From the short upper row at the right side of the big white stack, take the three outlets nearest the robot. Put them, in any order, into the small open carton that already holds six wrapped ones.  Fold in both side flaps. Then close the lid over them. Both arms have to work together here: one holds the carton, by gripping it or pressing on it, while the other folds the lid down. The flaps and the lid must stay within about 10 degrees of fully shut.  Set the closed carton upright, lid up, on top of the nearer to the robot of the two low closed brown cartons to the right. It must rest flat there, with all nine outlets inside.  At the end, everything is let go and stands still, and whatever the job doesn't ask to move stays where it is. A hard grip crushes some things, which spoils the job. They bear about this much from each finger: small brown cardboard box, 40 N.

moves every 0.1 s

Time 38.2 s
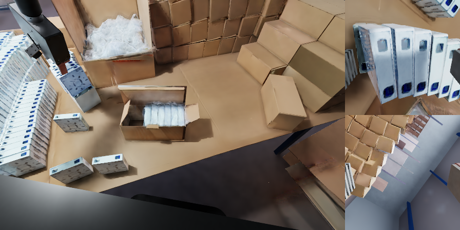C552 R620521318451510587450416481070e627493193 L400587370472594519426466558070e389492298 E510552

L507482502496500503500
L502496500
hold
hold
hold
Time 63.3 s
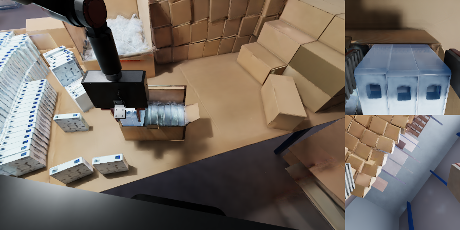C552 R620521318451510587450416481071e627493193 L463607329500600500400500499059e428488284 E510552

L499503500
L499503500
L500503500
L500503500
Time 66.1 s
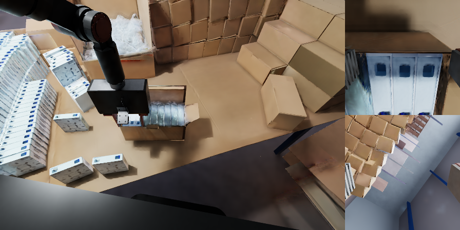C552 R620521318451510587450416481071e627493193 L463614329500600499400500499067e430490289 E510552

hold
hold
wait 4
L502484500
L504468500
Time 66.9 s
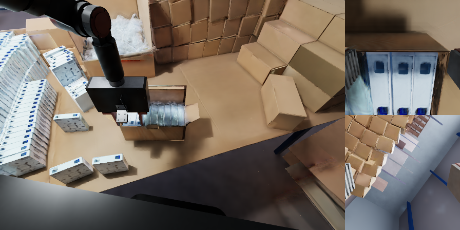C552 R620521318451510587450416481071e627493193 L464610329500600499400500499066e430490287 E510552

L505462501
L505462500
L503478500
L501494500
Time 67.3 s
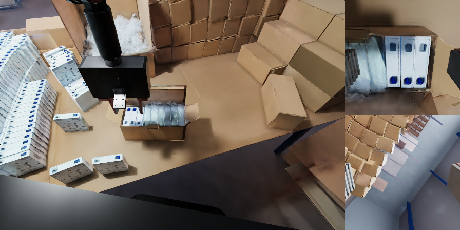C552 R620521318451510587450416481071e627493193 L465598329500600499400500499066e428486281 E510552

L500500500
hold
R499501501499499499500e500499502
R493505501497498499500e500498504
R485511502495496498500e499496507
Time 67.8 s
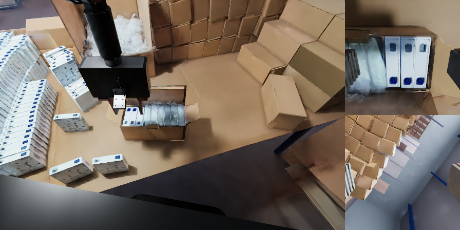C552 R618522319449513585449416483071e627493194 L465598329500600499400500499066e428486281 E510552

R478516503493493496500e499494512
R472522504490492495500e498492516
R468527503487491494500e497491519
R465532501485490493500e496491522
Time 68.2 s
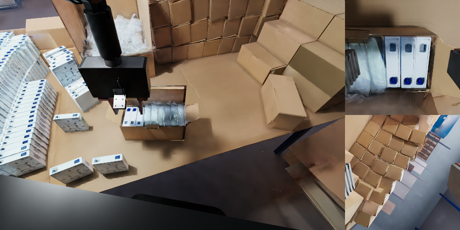C552 R608531320442527577446417489071e626490199 L465598329500600499400500499066e428486281 E510552

R464537499483489492500e496490526
R463540497482488490500e496491529
R464543495481488489500e495491532
R466545493481489488500e494492535
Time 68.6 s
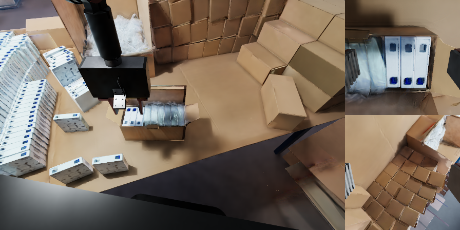C552 R590550318436557552434425502071e624486213 L465598329500600499400500499066e428486281 E510552

R469546492481489486500e493493537
R472545491481489484500e492495539
R476543492482490484500e492497541
R478540493484491483500e491500542
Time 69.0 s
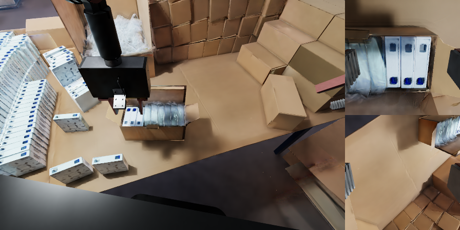C552 R578569314447581524418444509071e620485230 L465598329500600499400500499066e428486281 E510552

R479537496487491483500e491502542
R479534499490491483500e490505543
R478531502492492484500e489507543
R477527506494493485500e489510542
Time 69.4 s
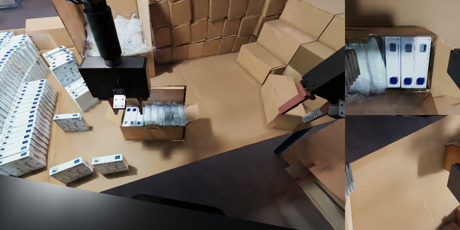C552 R569583315467594506406467506071e616487248 L465598329500600499400500499066e428486281 E510552

R474523509497494487500e489512541
R471519512500494489500e488514539
R468515514502495491500e488515537
R465512514503496493500e488517535
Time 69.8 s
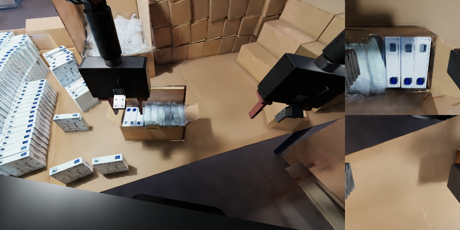C552 R556590320482598505402482500071e611493264 L465598329500600499400500499066e428486281 E510552

R462509515504496496500e488517532
R461506515506497498500e488517529
R461503514506499499500e489517526
R462500512505500501500e489517523
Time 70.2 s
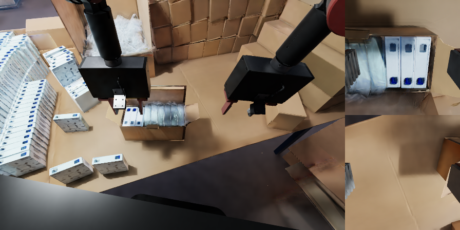C552 R540592326484598512401484496071e606500275 L465598329500600499400500499066e428486281 E510552

R464499510505500503500e491516520
R467497509505500503500e492514517
R472496508504501503500e492512514
R478496506503501503500e494510510
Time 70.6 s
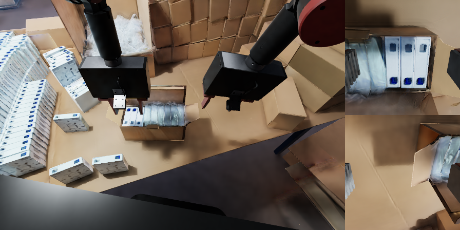C552 R527591329480596519402480497071e602506282 L465598329500600499400500499066e428486281 E510552

R484497504502500502500e496507507
R491498502e498504504
R496499500e500501501
hold
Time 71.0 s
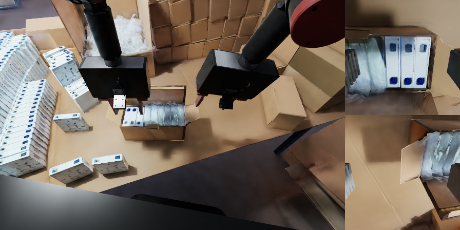C552 R523590330479596520402479496071e601508284 L465598329500600499400500499066e428486281 E510552

hold
hold
hold
R501504503501500501460 L494500502501500499460
R501507505501500501460 L489500505502500498460
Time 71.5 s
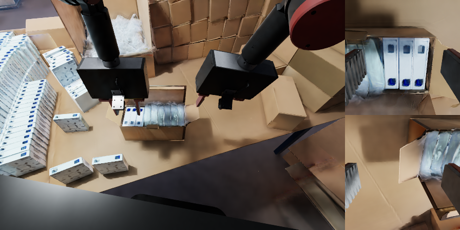C552 R523590330478595520402479496061e601508284 L464598329501600499400501499056e427486282 E510552

R501506504500501500460 L491499504501500498460
R501506503500500500460 L491499503501501498460
R501508504500500500464 L488500504502501498468
R501506504500500500476 L491499504502500499480
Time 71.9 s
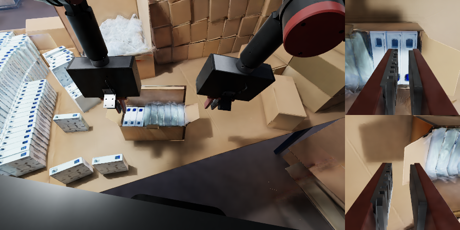C552 R524594332478595521402478496007e602510285 L459598331504600502400504500004e421485281 E510552

R501506504500500500488 L491499504502500499492
R501507505 L489500505502500498500
R501506504 L491500504
R501506504 L491499503501500498500
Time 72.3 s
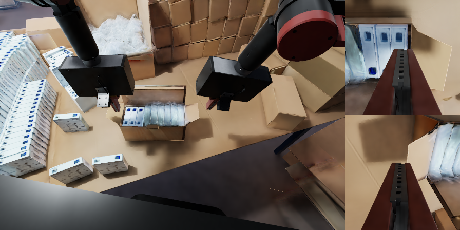C552 R524596334478595521402478497000e601511286 L455598332506600504400506500000e417484281 E510552

R501508505 L488499504502501498500
R500506503 L491499504
R500506503 L491500504501500498500
R501507505 L488500504502500498500
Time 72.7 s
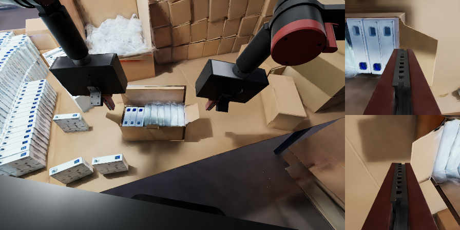C552 R524599336478595521402478497000e601513288 L451598334508599506400508501000e412483281 E510552

R501506504 L491500503
R501506503 L491499504501500498500
R501508504 L488499505502501497500
R501506503 L491499504
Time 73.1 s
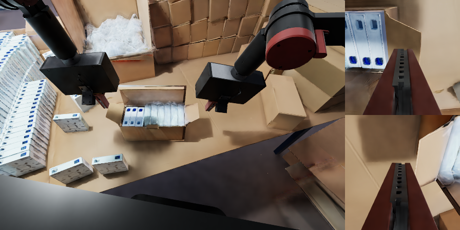C552 R525602337478595521402478497000e601515289 L446598336511599509401511502000e406482281 E510552

R501507503 L491500504
R500508504 L489500504501500498500
R500506503 L491500503
R500507502 L491499504502500498500
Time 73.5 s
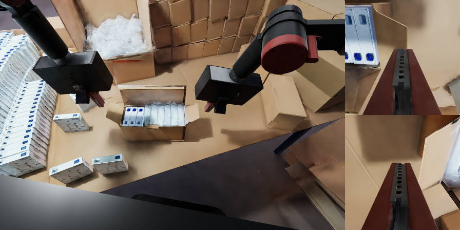C552 R525605339478595521402478497000e601516290 L442598337513599510401513502000e401482281 E510552

R501509502 L489500505502500498500
R501507501 L491500503
R500507500 L493502503502501499500
R500510500 L492505504
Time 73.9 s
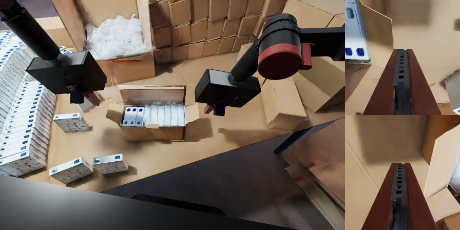C552 R525609339478595521402478497000e601518291 L438599339515598513401515503000e397482281 E510552

R499510500 L494509502
R498509500 L497512501
R499505500 L499508500
R498502500 L500508500
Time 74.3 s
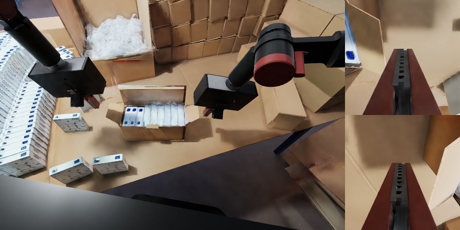C552 R525612339478595521402478496000e600519292 L437603339515598513401515503000e396484284 E510552

R496502500 L500512500
R497502500 L500510500
R495498500 L500510500
R493495500 L500513500
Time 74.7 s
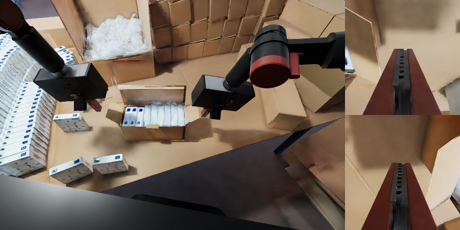C552 R523612339478595521402479496000e598519292 L437608339515598513401515503000e396485287 E510552

R494496500 L499510500
R494496500 L500510500
R492494500 L500512500
R494495500 L500510500
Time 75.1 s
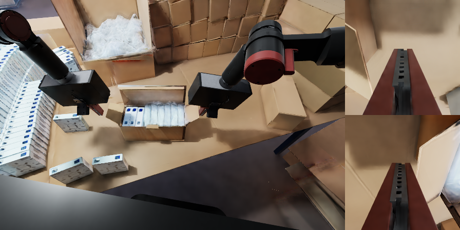C552 R521610339479596521402479497000e596519292 L437612339515598513401515503000e397486290 E510552

R493495500 L504503500
R490494500 L507499500
R490494500 L510496500
R491494500 L511493500
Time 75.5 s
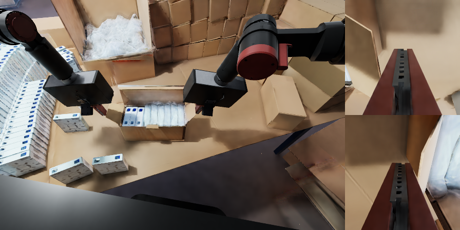C552 R517608339478595521402479497000e593519292 L440612339515598513401515503000e399486290 E510552

R494496500 L508494499
R493497500 L508493500
R491497500 L510492500
R493498500 L508494500
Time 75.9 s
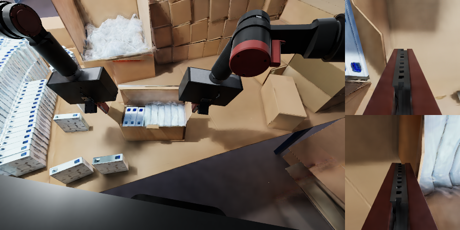C552 R513607339478595521402479497000e590518293 L444609339515598513401515503000e402486289 E510552

R493499500 L508494500
R491499500 L511493500
R493499499 L509495500
R493500499 L509496500
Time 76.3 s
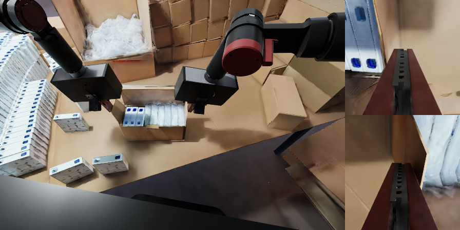C552 R510606339478595521402479496000e588519293 L448607339515598513401515503000e404485288 E510552

R491501500 L512496499
R493500500 L509498499
R493502500 L509499500
R491503500 L513500500
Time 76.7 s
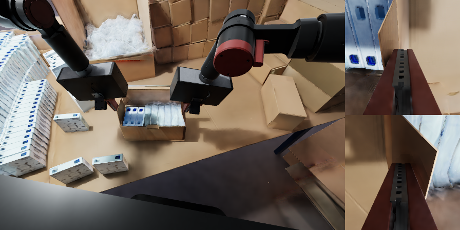C552 R507607339478595521402479496000e585519293 L452606339515598513401515503000e408485287 E510552

R493503500 L510501500
R494504500 L509503500
R493505500 L511505500
R495504500 L508504499
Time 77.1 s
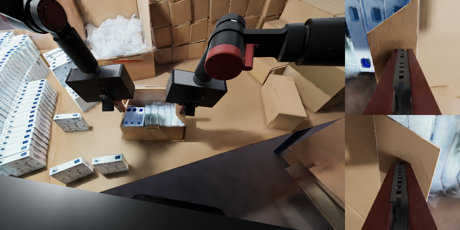C552 R504608339478595521402479496000e582521294 L456607339515598513401515503000e411486289 E510552

R496505500 L507506500
R495507500 L509509500
R496506500 L507507500
R497506500 L505508500
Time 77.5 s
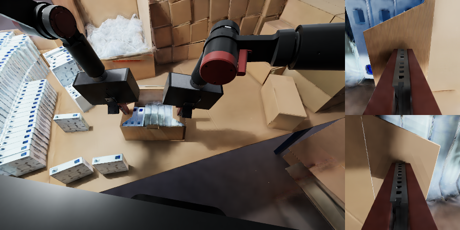C552 R503611339478595521402479496000e580522294 L459610339515598513401515503000e414487291 E510552

R496508500 L505511500
R497507500 L503509500
R499501499 L502498500
R500496498 L501488500
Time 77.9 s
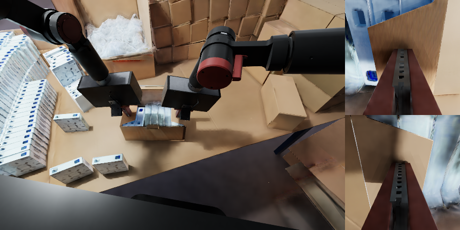C552 R502613339478595521402479496000e579523294 L461612339515598513401515503000e415488292 E510552

R500495498 L500485501
R501495499 L500485501
R501495499 L501485500
R500496498 L501488500
